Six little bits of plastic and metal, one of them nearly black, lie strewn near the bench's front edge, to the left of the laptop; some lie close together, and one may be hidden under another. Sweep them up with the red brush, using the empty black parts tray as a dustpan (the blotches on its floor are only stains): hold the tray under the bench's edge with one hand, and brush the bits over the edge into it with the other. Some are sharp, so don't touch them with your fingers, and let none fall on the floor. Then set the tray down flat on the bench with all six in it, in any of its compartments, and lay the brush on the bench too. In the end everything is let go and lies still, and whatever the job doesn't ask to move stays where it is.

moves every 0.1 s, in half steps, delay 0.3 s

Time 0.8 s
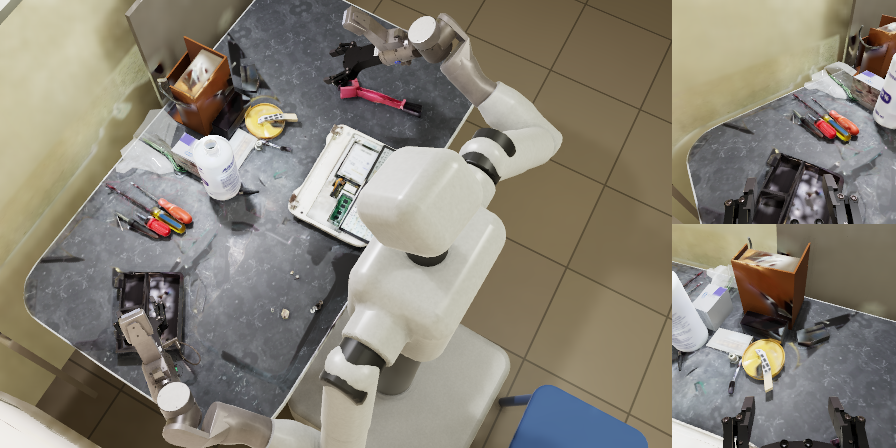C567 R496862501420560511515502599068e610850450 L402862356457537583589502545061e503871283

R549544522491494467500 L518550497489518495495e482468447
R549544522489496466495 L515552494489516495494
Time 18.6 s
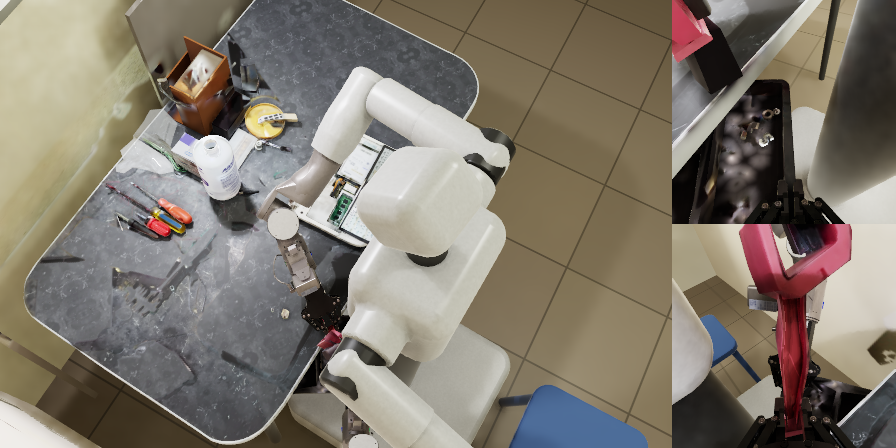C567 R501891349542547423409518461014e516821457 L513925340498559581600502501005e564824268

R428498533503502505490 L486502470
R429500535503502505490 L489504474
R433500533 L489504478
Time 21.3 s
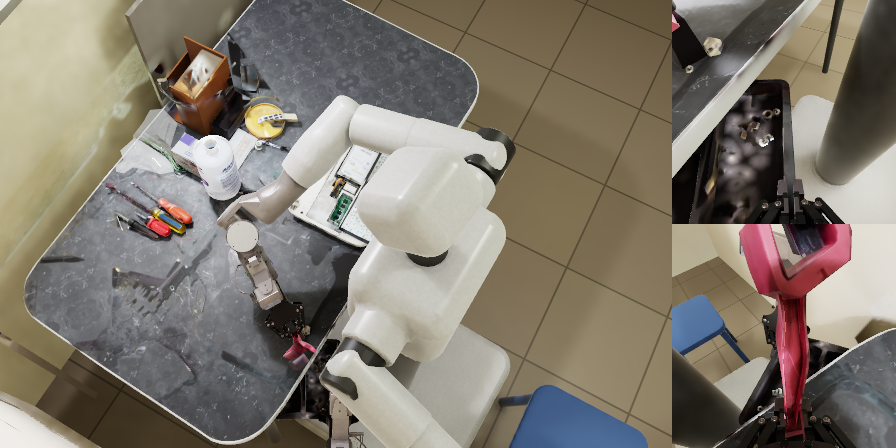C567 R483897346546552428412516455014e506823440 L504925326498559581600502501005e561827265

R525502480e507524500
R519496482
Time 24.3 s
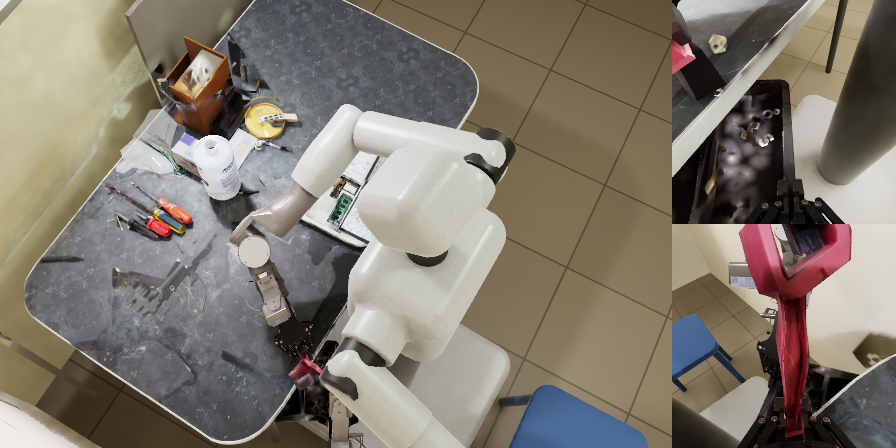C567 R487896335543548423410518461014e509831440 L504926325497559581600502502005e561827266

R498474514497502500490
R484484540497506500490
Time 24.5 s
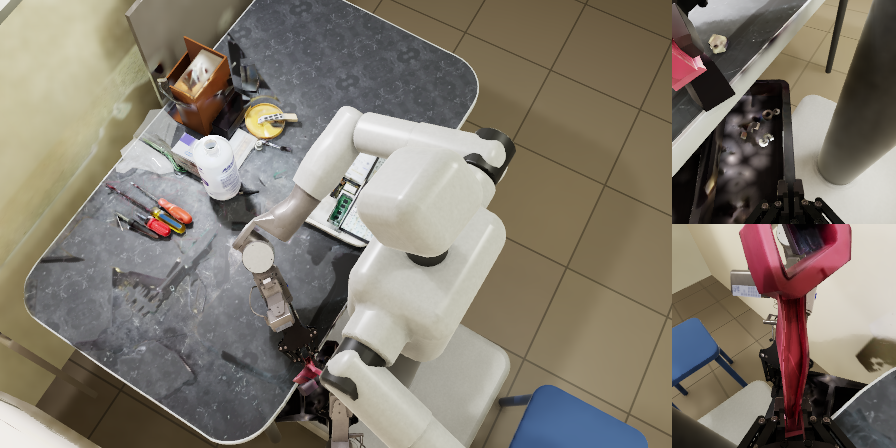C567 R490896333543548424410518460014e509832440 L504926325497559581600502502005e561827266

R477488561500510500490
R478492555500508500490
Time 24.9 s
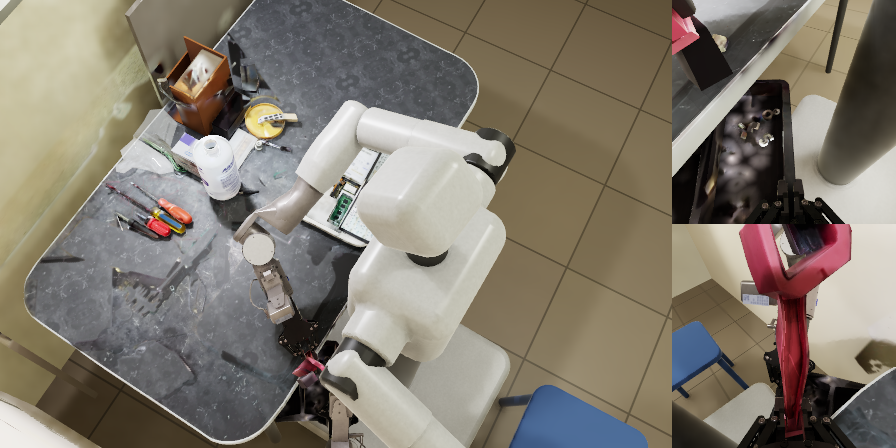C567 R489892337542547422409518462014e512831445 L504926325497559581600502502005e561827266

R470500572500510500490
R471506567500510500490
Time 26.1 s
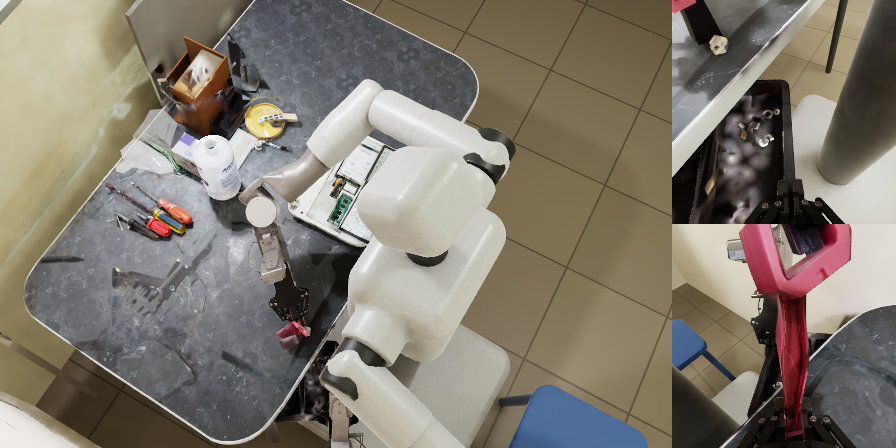C567 R483896353531547417405518474014e518831455 L504926325497559581600502502005e561827266

R532502455
R523502474
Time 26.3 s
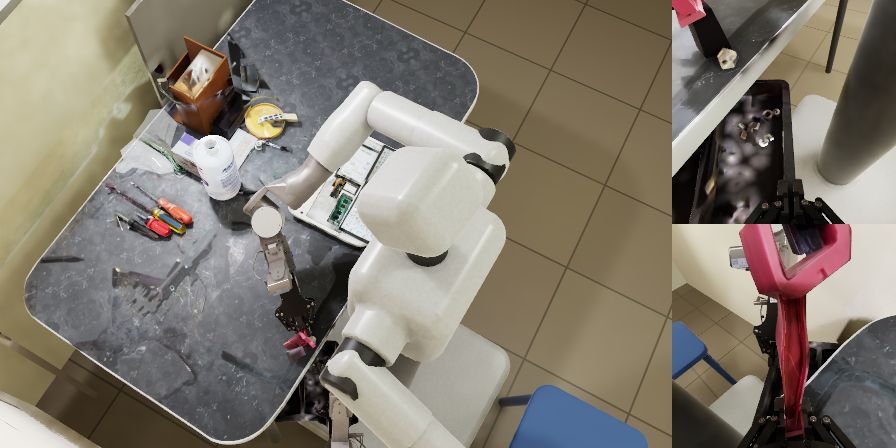C567 R486896348531547418405518474014e518831454 L504926325497559581600502502005e561827266

R520500476
R517500476e503516493
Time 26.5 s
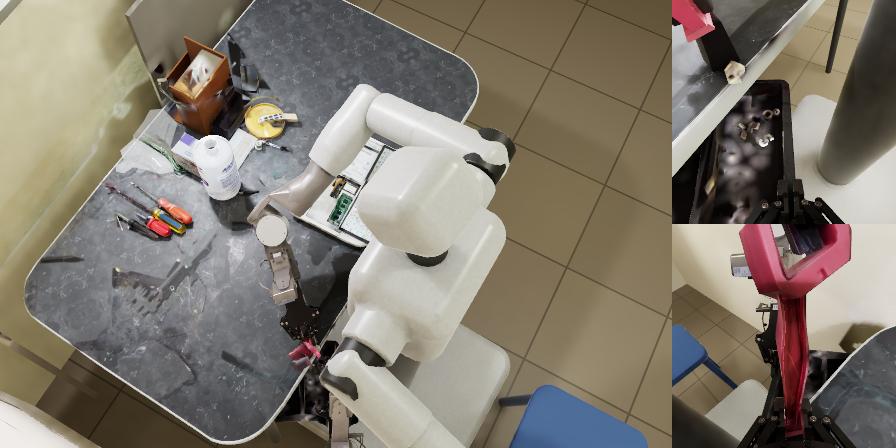C567 R489896343531547418405518474014e517831453 L504926325497559581600502502005e561827266

R518498480e504518492
R509488489
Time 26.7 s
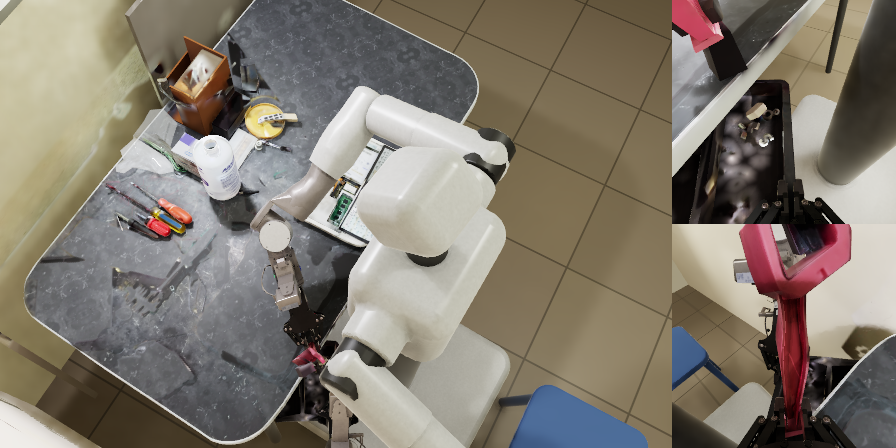C567 R490896341531547418405518474014e517832452 L504926325497559581600502502005e561827266

R504484495
R500484497
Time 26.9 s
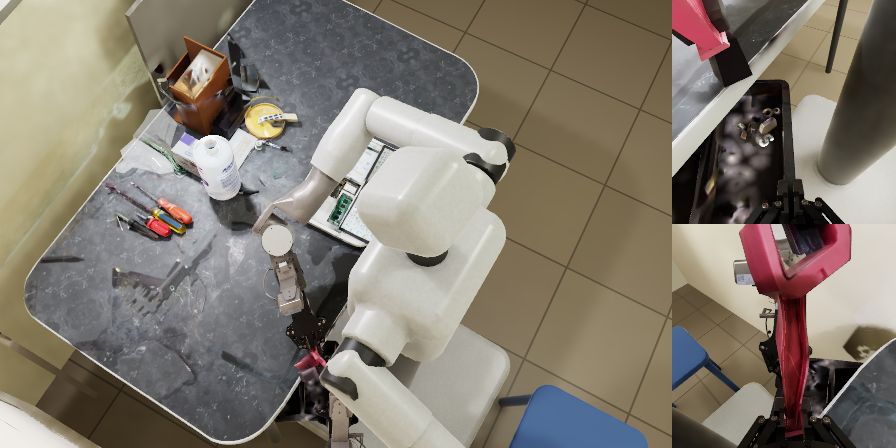C567 R492896339532548418405518473014e517833452 L504926325497559581600502502005e561827266

R499484498
R500484500
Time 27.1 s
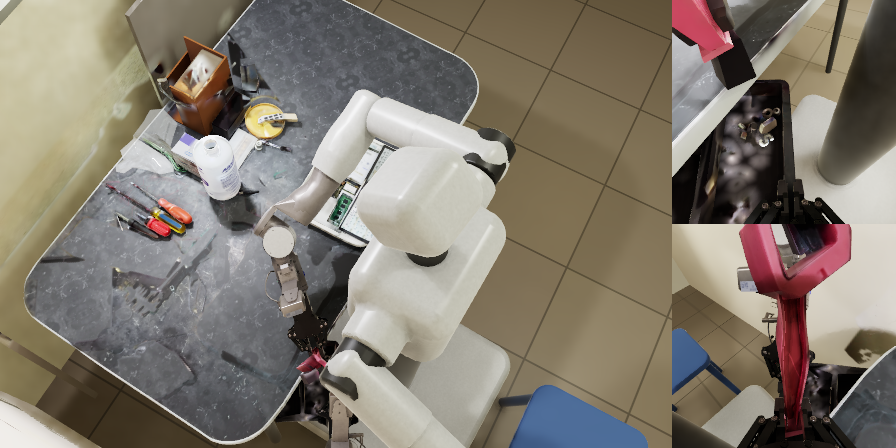C567 R493895338532547418405518473014e517834452 L504926325497559581600502502005e561827266

R500484500
R500488500
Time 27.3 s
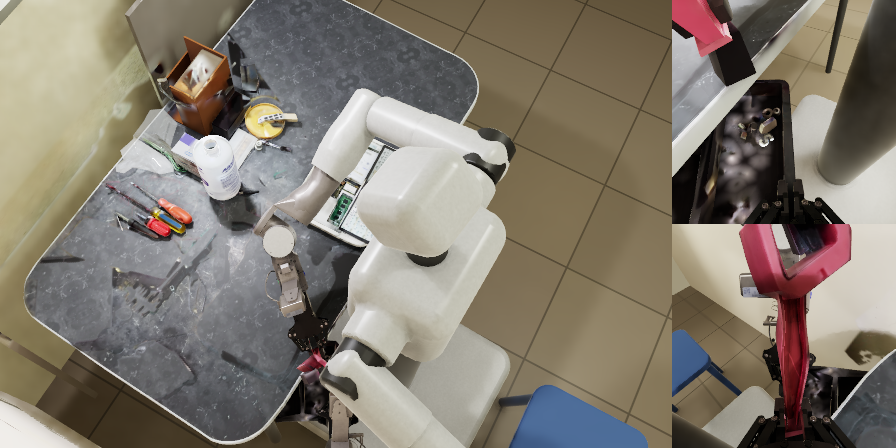C567 R493894338532547418405518473014e517833452 L504926325497559581600502502005e561827266

R500494500
hold
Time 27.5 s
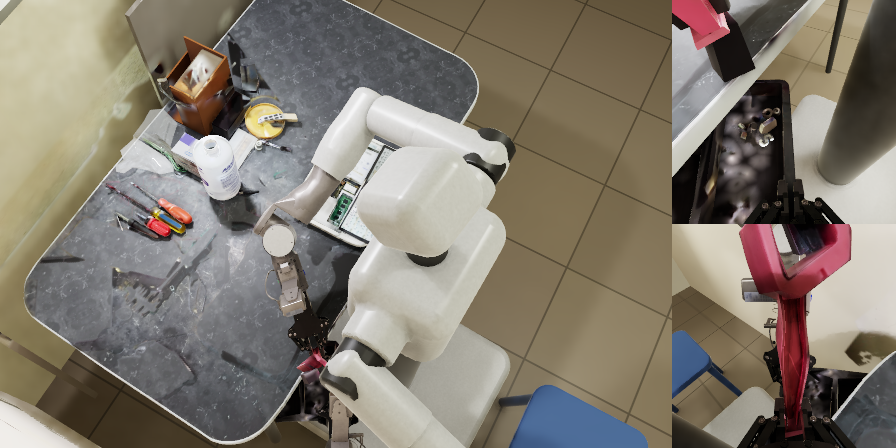C567 R493892338532547418405518473014e517832453 L504926325497559581600502502005e561827266

hold
hold
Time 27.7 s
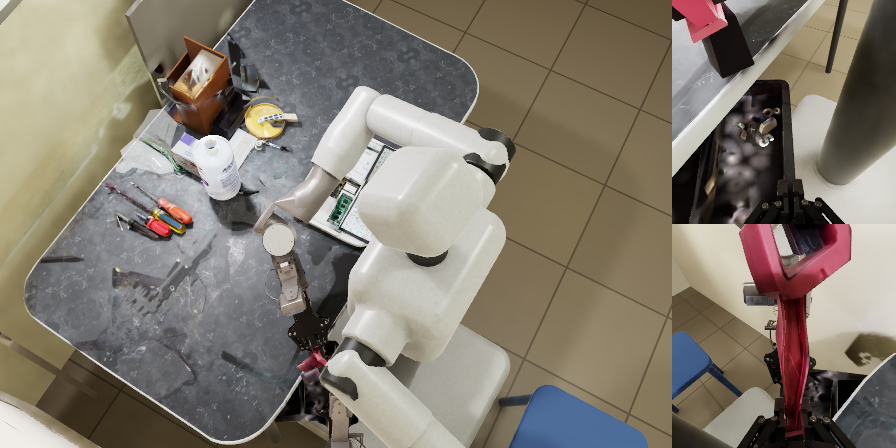C567 R493891338532547418405518473014e517832453 L504926325497559581600502502005e561827266

R496502515508504497490 L514506485501508502496
R494506529515510497490 L525512470504518502496
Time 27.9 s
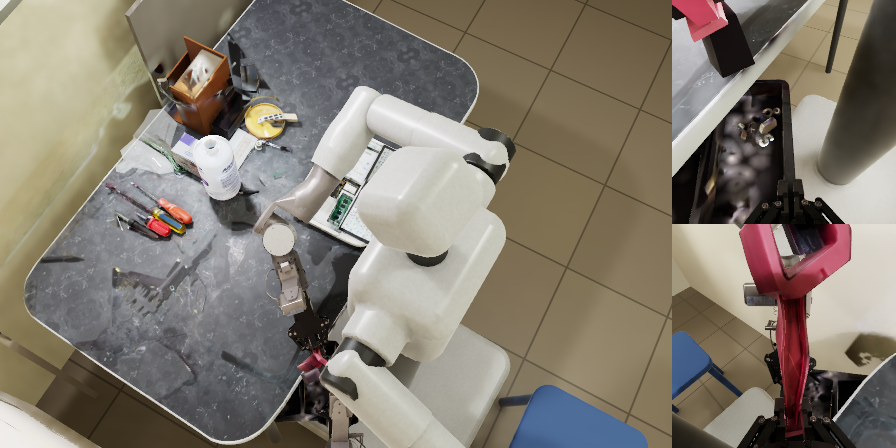C567 R493891338532547418405518473014e517832453 L504926325497559581600502502005e561827266

R490508539519514496490 L537518459503524500496
R494508541521514495490 L539516458503524500496
R496508542521514495490 L542514458500524500496
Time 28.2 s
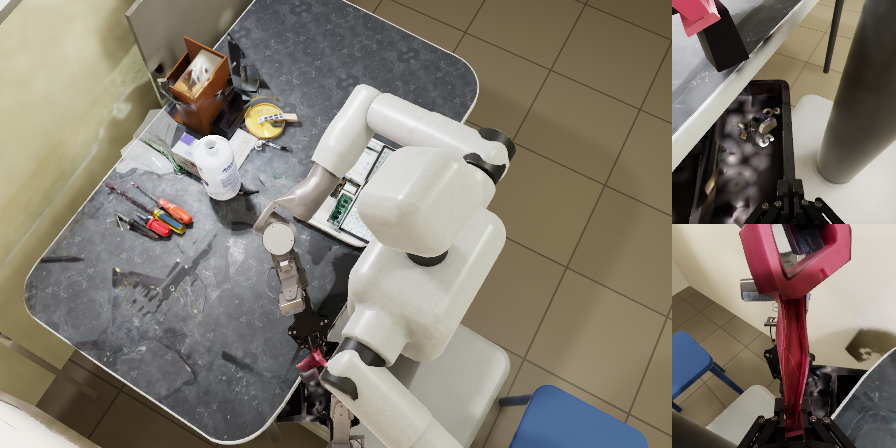C567 R492892339531550419405520476014e518831454 L506926323500558581600503499005e560827265

R496508542522514497490 L544512459500524500496e485506489
R495510545522514497490 L545502463500524500496e489498491
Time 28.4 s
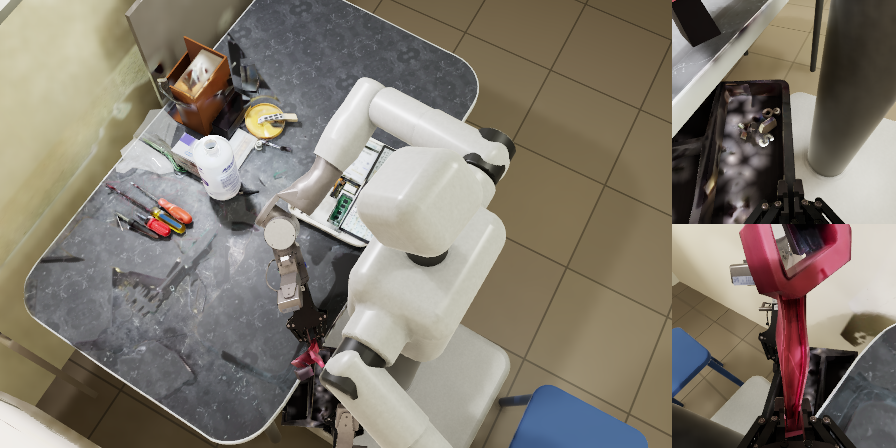C567 R491892343527555421404523483014e519828457 L509928319506557582599503490005e557828262

R495508545522514497490 L542496463500522500496
R494510543523516494490 L536478467500520500496
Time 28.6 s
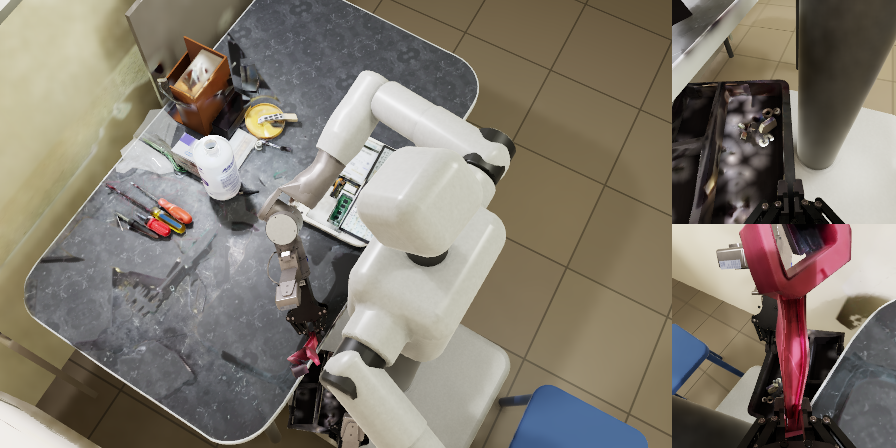C567 R491893347524560424404526490014e520826459 L514929315513557581598503482005e555828260

R496508542523516494490e513492515 L529466472499518498496
R494508541520514498490e512494514 L513444484500514500496
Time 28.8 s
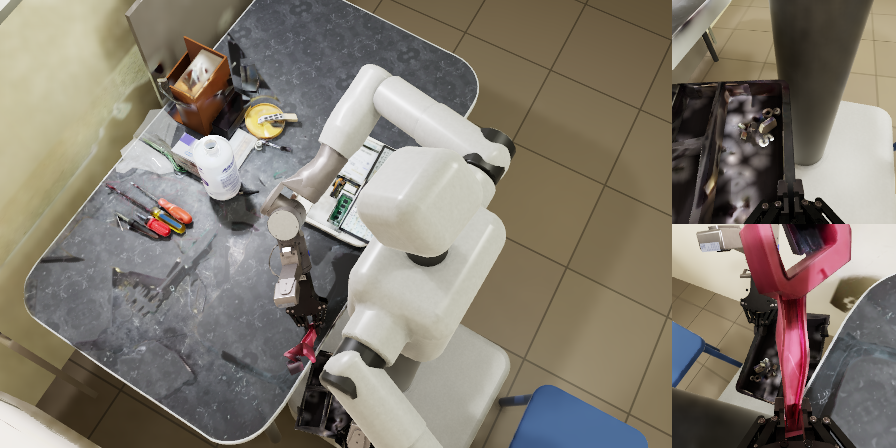C567 R490894352521566428404528497014e521823461 L518929312519557580597504474005e554827259

R493504535519512499490 L501430492500510500496
R497504524513508498490 L502444496500506500496
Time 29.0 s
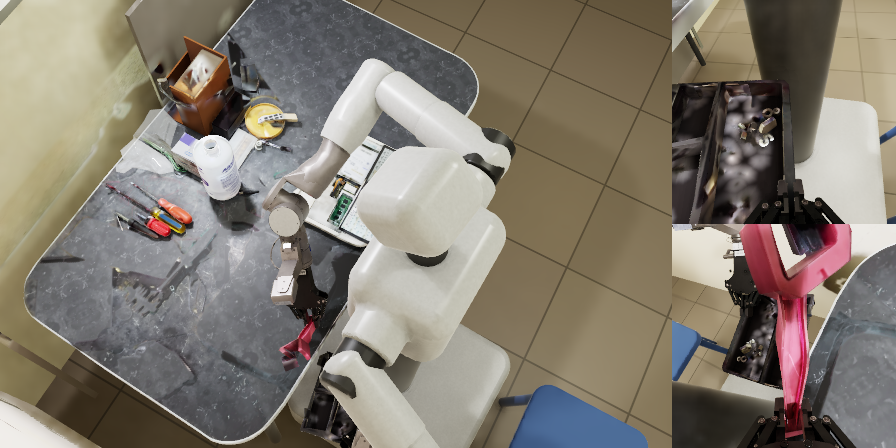C567 R489895357519572433405530505014e522822463 L521926309525557579595503468005e553824257

R495504528515510497490 L493446500
R495506538519514496490 L482440505
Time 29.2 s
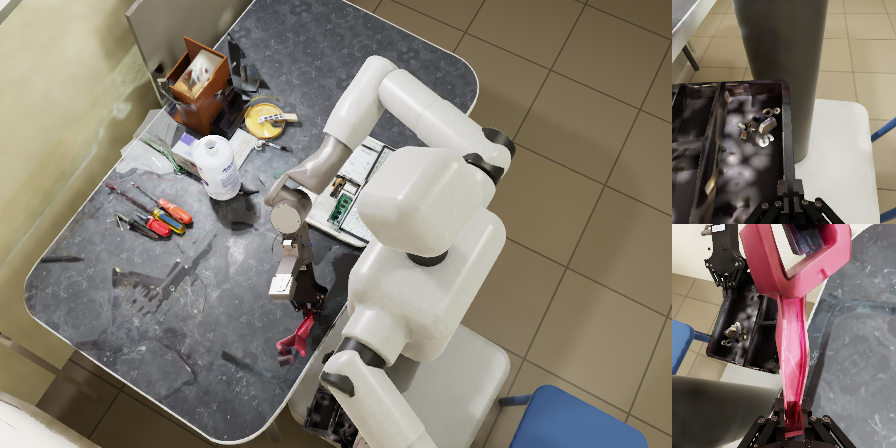C567 R489896361516576437405530512014e523821464 L522920307528557578593503464005e552819255

R493506542522514497490 L468444510500500500496
R494506541522514497490 L462456512500498500496e503482500
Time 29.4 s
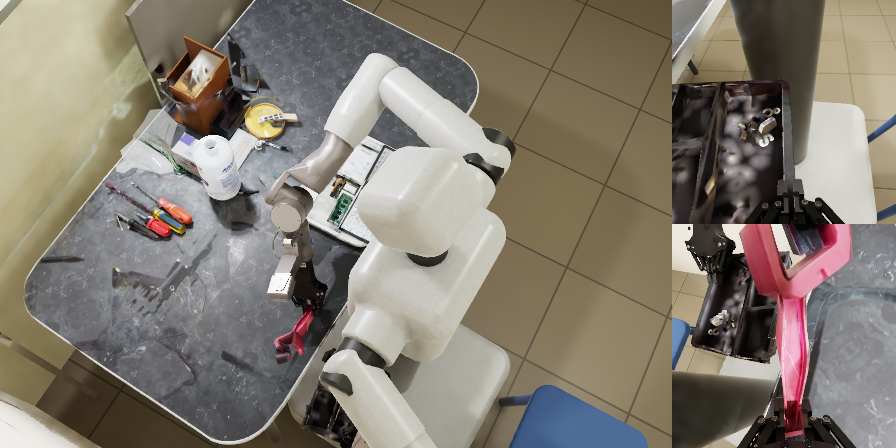C567 R488897363515579441406530517014e524820465 L521915307528557577593503463005e552814254

R493506539522514497490 L454468515498496501496e505500504
R493506539522514497490 L447476518500492503496
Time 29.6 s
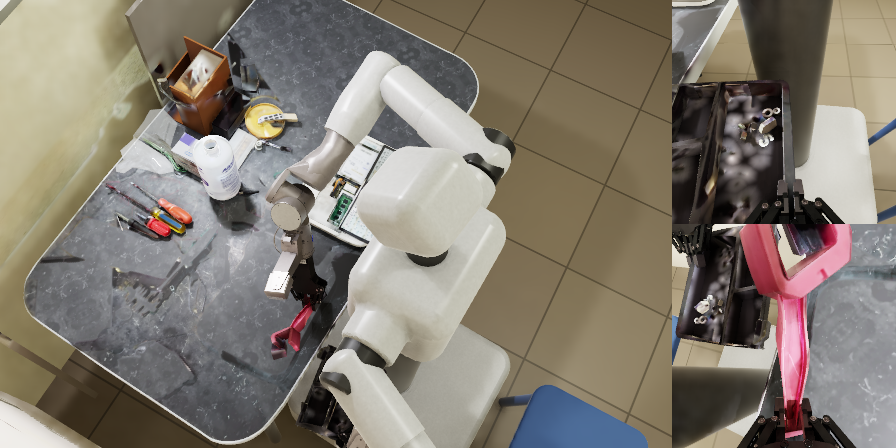C567 R488898368513583446408530525014e524819466 L519909308528556578593503464005e551810252

R492506540522514497490 L443482520501492502496
R495506538520514498490 L445488519501492502496
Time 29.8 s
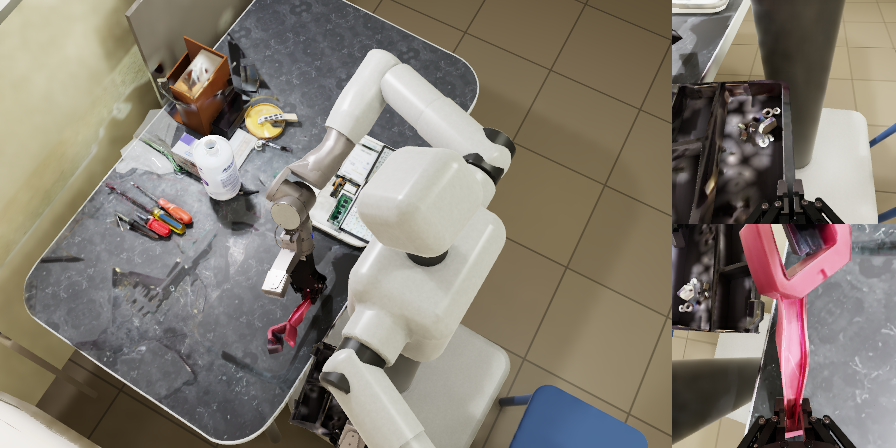C567 R487899372512587453410529532014e524818466 L515905309528557578594502465005e550808252

R495506535520512498490e489478495 L442492521501492502496e494528499
R499506533519512496490e485472493 L442494521501490502496e497534502
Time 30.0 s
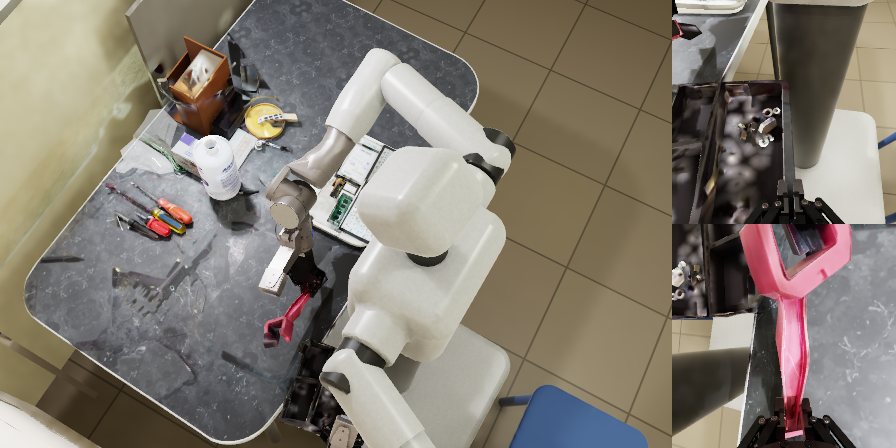C567 R486899377510591460412527539014e524818466 L509903311524557579595503469005e550808252

R493508539523510498490 L438498524501490502496
R494508536520510498490 L440500523501490502496
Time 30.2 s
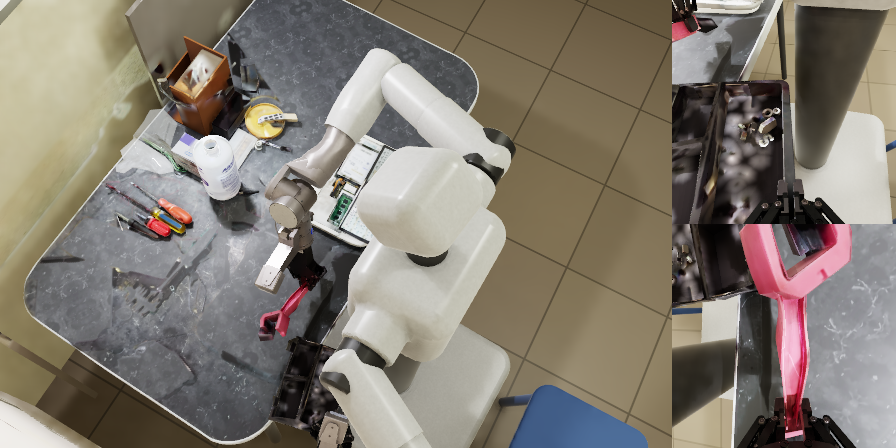C567 R486900381509594466415525546014e524817466 L504902312522557579596502472005e549810251

R497508527518510497490 L440500523500490503496
R497510524516510498490e478464486 L443502523500490503496
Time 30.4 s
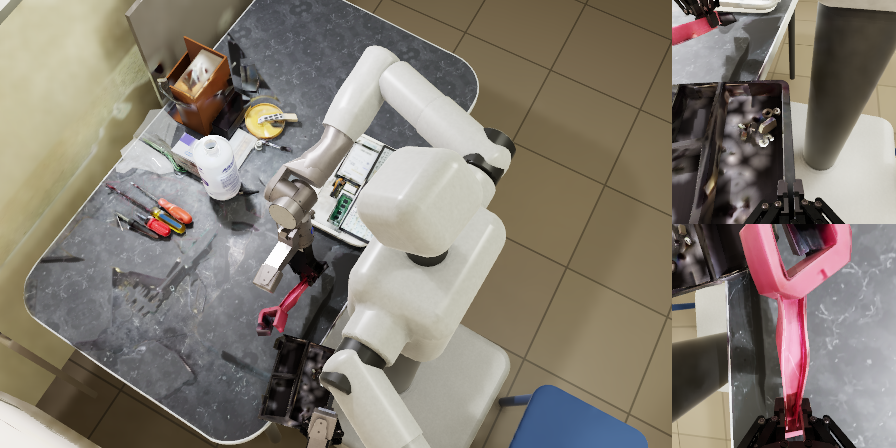C567 R485901384509596473417522551014e523815465 L498902314519557580597502475005e548813251

R495510528516508498490 L443502523501492502496
R494510529518508497490 L446502524503492500496
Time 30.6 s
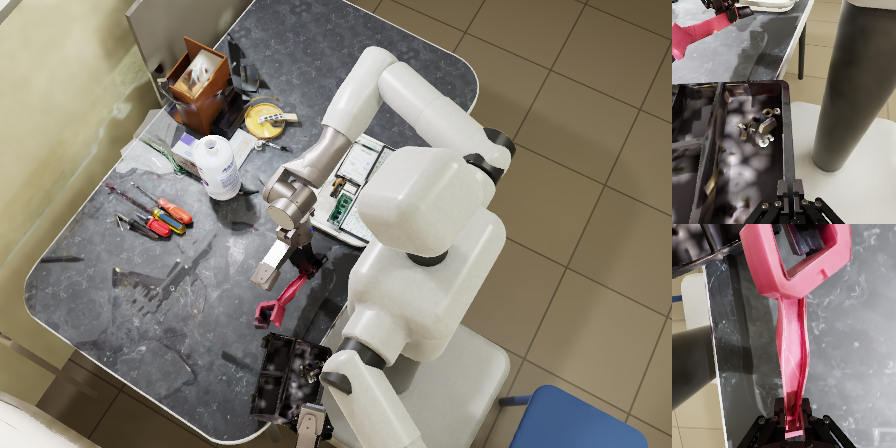C567 R485901388509597479420519556014e522814465 L492902316516557581598502479005e546816250

R497512524515506497490e479468481 L449504518501492502496
R498512521513504498490e478462479 L454506518501492502496
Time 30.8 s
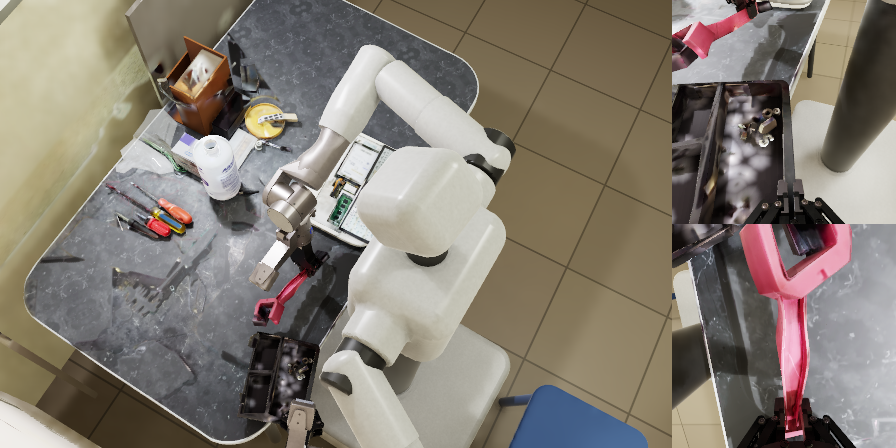C567 R485902390509598484422517560014e520811463 L486902318512557581599503483005e545818250

R494512523514506500490 L458506517501492502496
R495512521514506500490 L463506516500494500496
